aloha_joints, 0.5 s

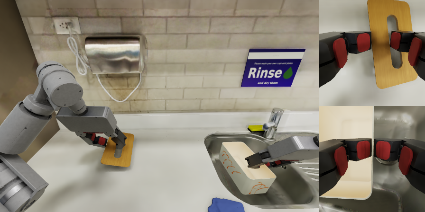R joints 151 -57 68 99 55 -109 -152, 628 -448 -15, 48 20 -85, 12 -98 -17, 1. L joints -155 -97 130 -88 -23 118 -45, 705 240 56, 45 -4 -89, -12 -99 -1, 19. Torso joints 492. Base. Camera 124 -1 547, 90 -1 -44, -2 -100 -1
[-2.699, -1.701, 2.274, -1.528, -0.402, 2.062, -0.788, 0.18, 2.633, -0.995, 1.193, 1.729, 0.961, -1.909, -2.653, 0.01, 0.492, 0.000, 0.000, 0.000]

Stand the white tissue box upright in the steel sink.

[-2.699, -1.701, 2.274, -1.528, -0.402, 2.062, -0.788, 0.10, 2.554, -0.958, 1.140, 1.769, 0.939, -1.822, -2.642, 0.00, 0.492, 0.000, 0.000, 0.000]
